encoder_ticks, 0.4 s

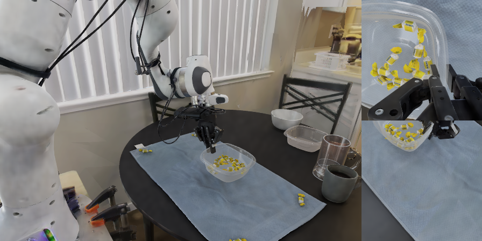R joints 15 29 -4 -120 -22 146 23, 571 72 104, 4 -25 -97, -14 96 -25, 16. Camera 25 -525 572, 52 76 -40, 83 -56 0
2223,2376,1999,687,1794,3704,2311,16

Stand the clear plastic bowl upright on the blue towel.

2138,2365,1961,613,1765,3798,2220,0
